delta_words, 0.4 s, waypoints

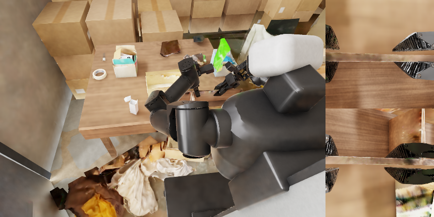R 337 825 766, -61 79 -5, -9 -1 100, 10. L 230 826 756, 38 92 5, 9 1 -100, 10. Camera 1687, 0 79 62, 100 0 0

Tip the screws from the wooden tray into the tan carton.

R left 1 down 2 near 4 ccw 1 open 20 L down 2 near 2 tipaway 0 open 20
